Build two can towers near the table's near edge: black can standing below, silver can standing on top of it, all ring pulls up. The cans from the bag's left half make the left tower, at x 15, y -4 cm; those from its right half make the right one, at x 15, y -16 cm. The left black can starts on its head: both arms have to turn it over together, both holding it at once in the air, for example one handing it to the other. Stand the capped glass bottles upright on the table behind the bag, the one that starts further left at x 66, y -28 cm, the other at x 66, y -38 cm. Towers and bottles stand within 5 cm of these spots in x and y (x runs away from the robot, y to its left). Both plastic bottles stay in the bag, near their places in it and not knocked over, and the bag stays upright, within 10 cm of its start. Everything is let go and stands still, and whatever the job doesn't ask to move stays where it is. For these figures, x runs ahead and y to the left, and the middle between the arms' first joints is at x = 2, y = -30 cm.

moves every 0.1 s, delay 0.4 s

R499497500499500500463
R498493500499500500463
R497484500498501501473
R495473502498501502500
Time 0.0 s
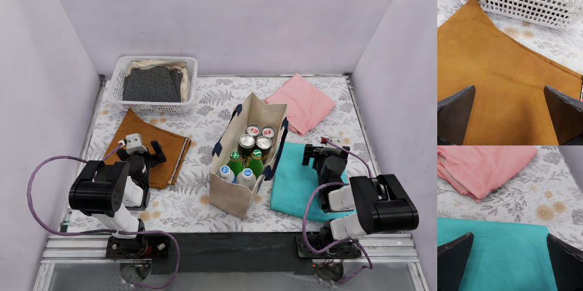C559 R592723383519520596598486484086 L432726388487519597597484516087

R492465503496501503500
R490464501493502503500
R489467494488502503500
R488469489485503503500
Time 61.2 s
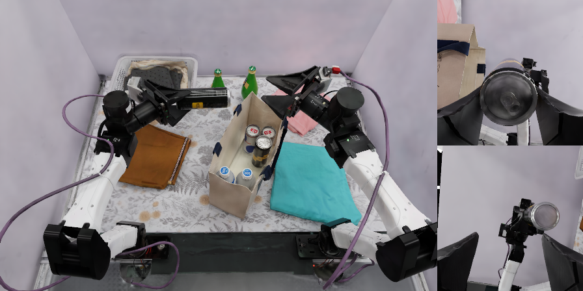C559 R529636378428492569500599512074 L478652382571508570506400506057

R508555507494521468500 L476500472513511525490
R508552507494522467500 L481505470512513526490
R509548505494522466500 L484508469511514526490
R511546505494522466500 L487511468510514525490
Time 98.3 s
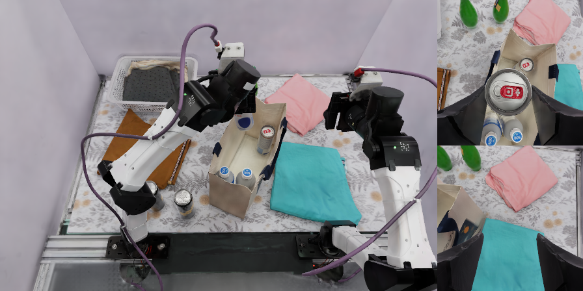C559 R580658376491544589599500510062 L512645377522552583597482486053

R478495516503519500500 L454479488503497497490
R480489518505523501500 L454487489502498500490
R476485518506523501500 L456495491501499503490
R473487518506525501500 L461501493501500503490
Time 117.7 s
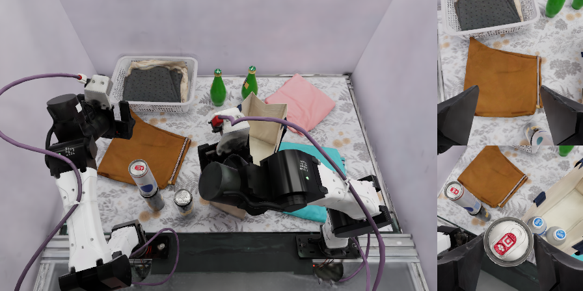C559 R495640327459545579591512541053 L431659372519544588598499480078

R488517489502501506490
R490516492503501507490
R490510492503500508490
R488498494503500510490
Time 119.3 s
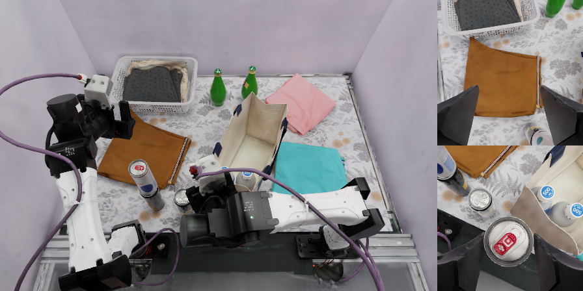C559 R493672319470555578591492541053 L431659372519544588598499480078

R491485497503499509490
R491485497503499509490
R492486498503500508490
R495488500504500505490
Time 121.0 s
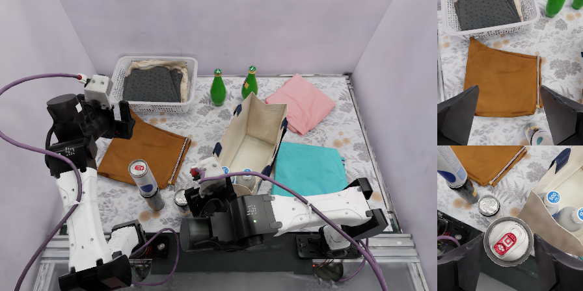C559 R490669318465550579591498541053 L431659372519544588598499480078

R461519518497498496490
R461517516496497497490
R470515510496497498490
R475516509495497498490
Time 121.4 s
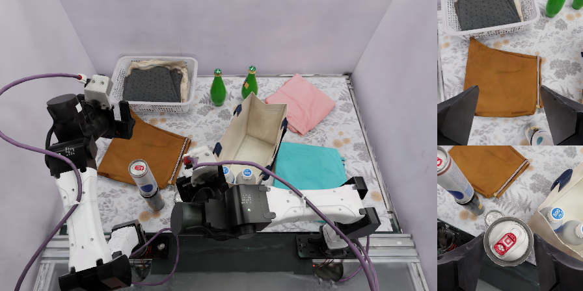C559 R484665324465547581592500540053 L431659372519544588598499480078

R477519507495497498490
R479523506495497498490
R480526505495498498490
R483528503495497498490
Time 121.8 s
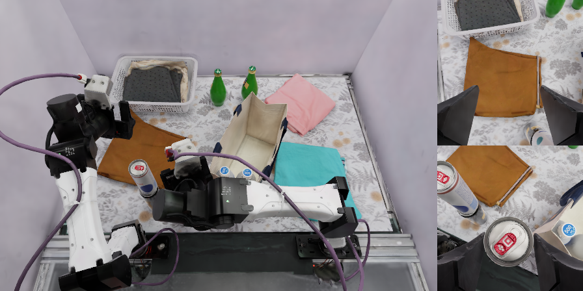C559 R476667329466547582592498539053 L431659372519544588598499480078

R486529502495498498490
R487532501495498497490
R489530501495498497490
R490528501495498498490
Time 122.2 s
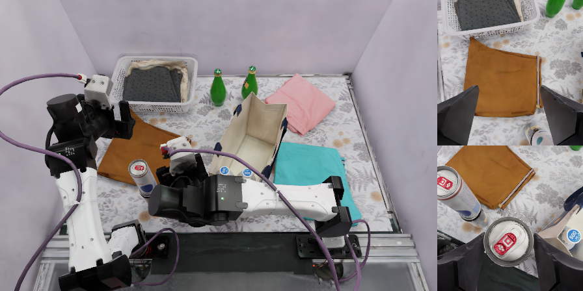C559 R474667331465546582592498540053 L431659372519544588598499480078

R491528501495498498490
R492524501495498498490
R492518501495498499490
R492514501495498500490
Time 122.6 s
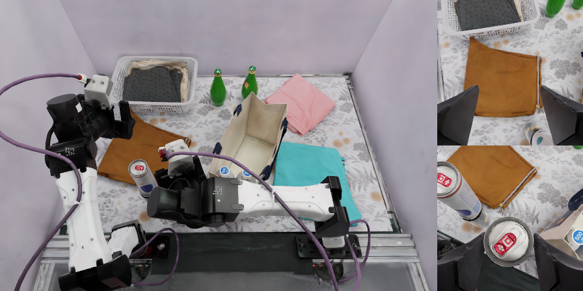C559 R473670331466547581592498540053 L431659372519544588598499480078

R493514501496498499490
R494514502496498499490
R495515502496498499490
R495514501496498499490
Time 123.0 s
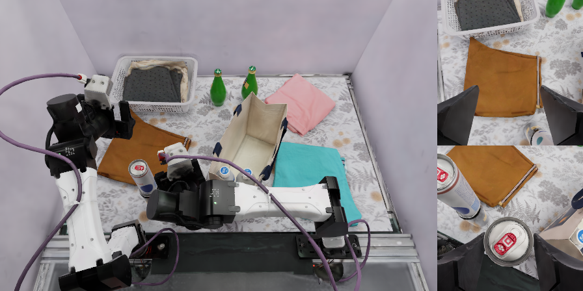C559 R472674331466547581592497540053 L431659372519544588598499480078

R496509500497499499490
R497504499
R498504498
R498504498
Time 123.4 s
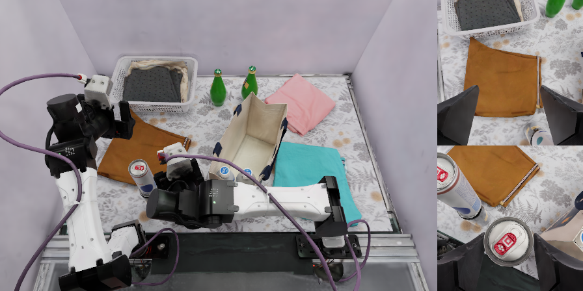C559 R471676332466548580591497541053 L431659372519544588598499480078

R498504498
R498504498
R498503498
R498503498
R498503498
R500503499
R501503499
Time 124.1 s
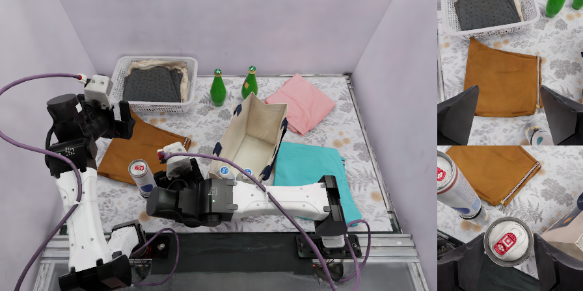C559 R471676332465549580591498541053 L431659372519544588598499480078

R501503499
R501503500
R501503500
R501503500
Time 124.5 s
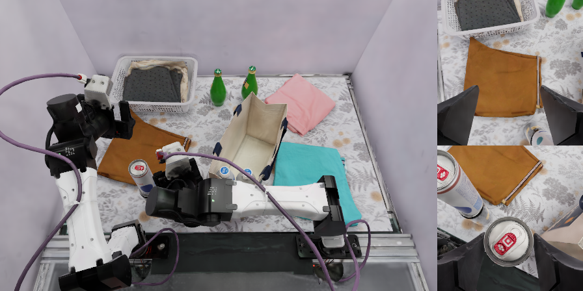C559 R470676332465550579591498542053 L431659372518544588598499480078

R501503500
R501503500
R501503501
R501503500500500499533
R501503500500500499533
R501503500500500499531
hold
R502499501
R502498500
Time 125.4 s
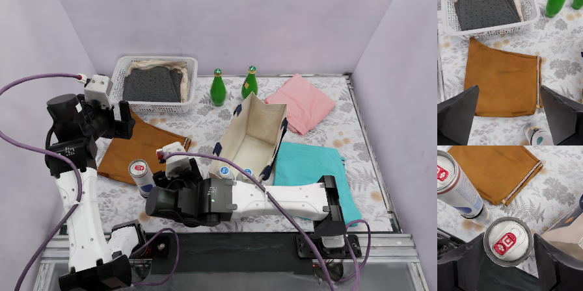C559 R470677332465550579591499541068 L431659372518544588598499480078

R502499500
R503490498
R504481497
R504470495
R503461493
R509460493502500501500
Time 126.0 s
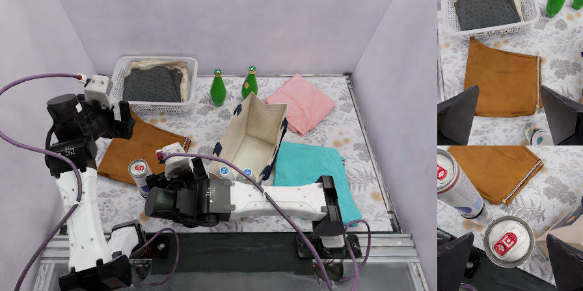C559 R470678332465550579591499541086 L431659372518544588598499480078

R516462492504500500500
R523466493507500500500
R525464496509501501500
R521469500508501502500
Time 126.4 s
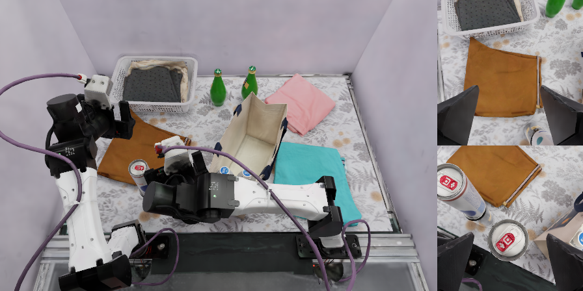C559 R470669331464550579591500541086 L431659372518544588598499480078

R518471502507501503500
R515476503506501503500
R511481502505501502500
R508484501504501502500
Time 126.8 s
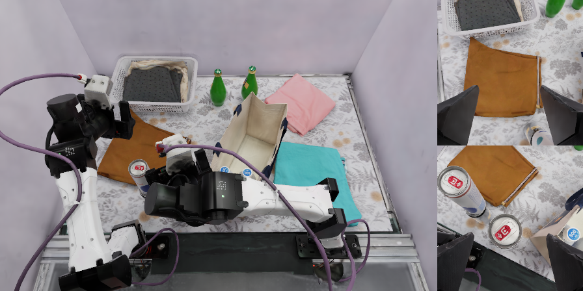C559 R473663329464548580591498542086 L431659372518544588598499480078

R506484501504501503500
R506484500503501503500
R505486500502501503500
R504489500501500503500
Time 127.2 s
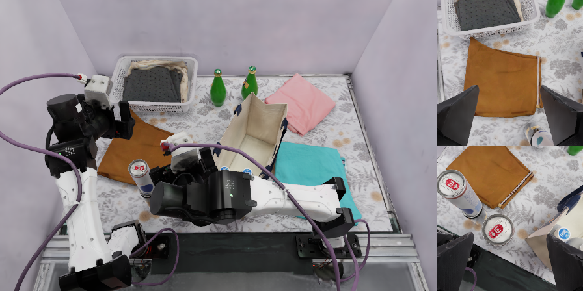C559 R476660329464547581591497542086 L431659372518544588598499480078

R502494501
R500498500
R498501500
R496505500
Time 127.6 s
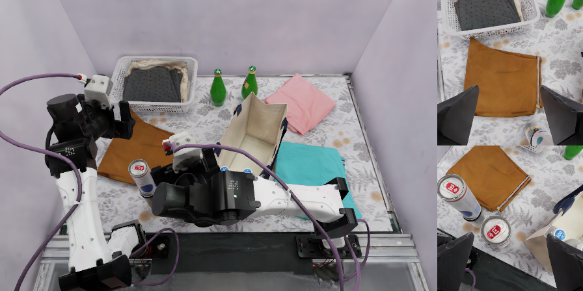C559 R477658329464544582591497541086 L431659372518544588598499480078

R496505500
R496505500
R496506500
R496506500
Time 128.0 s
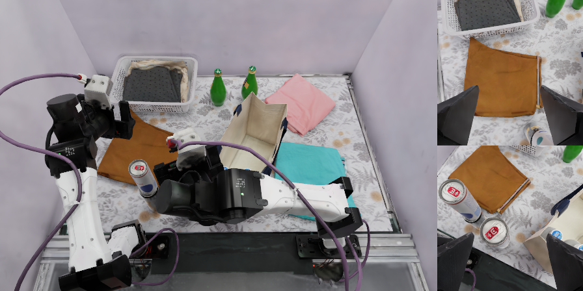C559 R478655330463542583591499541086 L431659372518544588598499480078

R497506500
R498506500
R498506500
R498505500
R498504500
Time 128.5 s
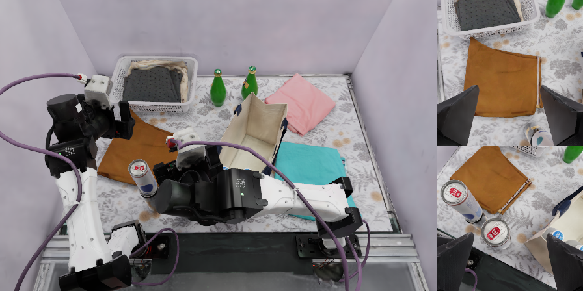C559 R478654330463542583591499541086 L431659372518544588598499480078

R498504500
R499504500
R499502500
hold
hold
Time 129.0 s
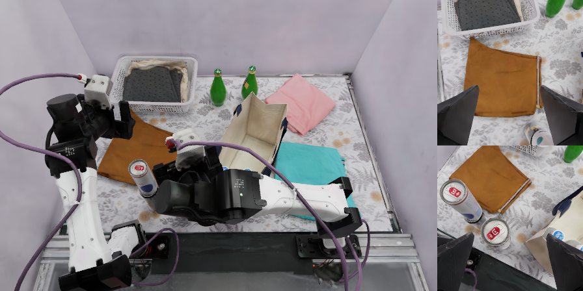C559 R478655330463542583591499541086 L431659372518544588598499480078

hold
hold
hold
hold
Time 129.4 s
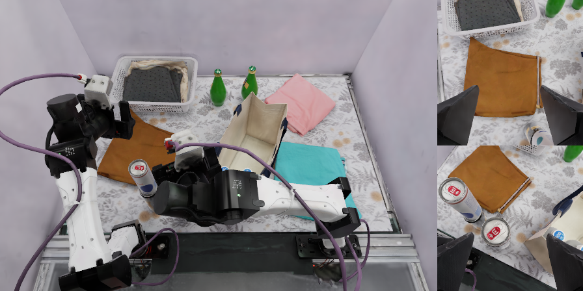C559 R477656329463543583591498541086 L431659372518544588598499480078

hold
hold
hold
hold
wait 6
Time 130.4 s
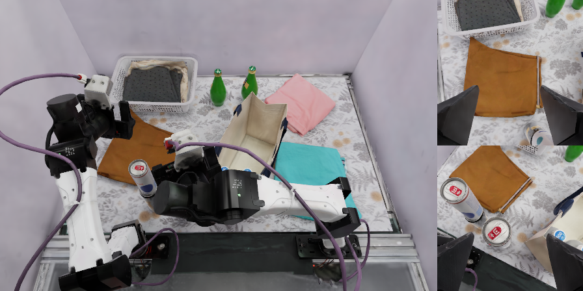C559 R477656329463543582591499542086 L431659372518544588598499480078

done
